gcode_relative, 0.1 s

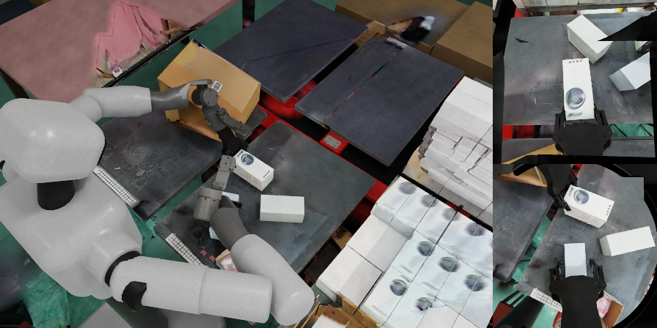R 367 -105 102, 46 25 -85, 48 -88 0, 72. L 542 -9 65, 2 -57 -82, -100 -4 0, 60. Camera -46 -560 1176, 43 38 -82, 67 -75 0

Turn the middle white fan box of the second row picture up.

T1 G91 G1 X0.0 Y0.0 Z0.0 A0.0 B0.0 C0.0 S72.3
T2 G91 G1 X-4.2 Y8.7 Z1.9 A-0.2 B0.0 C4.0 S19.6
